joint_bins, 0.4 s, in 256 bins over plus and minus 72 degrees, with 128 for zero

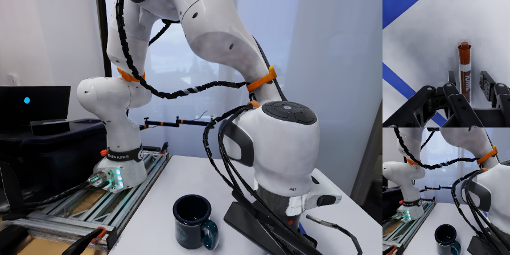R joints -20 24 -3 -133 33 157 -107, 484 -197 42, 13 16 -98, -80 59 -1, 38. Camera 339 -498 414, -17 95 -28, 98 17 0

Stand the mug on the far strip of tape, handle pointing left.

143 104 114 103 99 134 199 109
